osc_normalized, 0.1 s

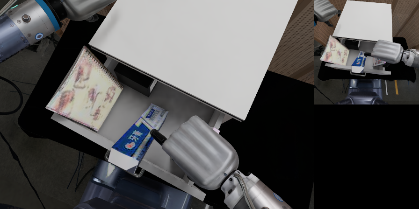R 287 -77 603, -28 26 -93, 50 86 9, 94, tips -12 79 135, -17 157 142, -21 85 84, -35 80 71, -51 87 61. L 535 173 636, 38 12 -92, 81 -53 26, 66, tips -17 93 125, -9 145 139, 6 84 83, 22 84 71, 39 90 64. Camera 267 -44 1050, 22 8 -97, 35 -94 0

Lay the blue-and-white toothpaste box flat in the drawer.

[0.031, 0.052, -0.033, -0.003, 0.014, 0.033, -0.87, 0.000, 0.000, 0.000, 0.000, 0.000, 0.000, 0.000, 0.000, 0.000, 0.000, 0.000, 0.000, 0.000, 0.000, 0.000, -0.008, -0.016, 0.005, 0.016, 0.007, -0.022, -0.32, 0.000, 0.000, 0.000, 0.000, 0.000, 0.000, 0.000, 0.000, 0.000, 0.000, 0.000, 0.000, 0.000, 0.000, 0.000]
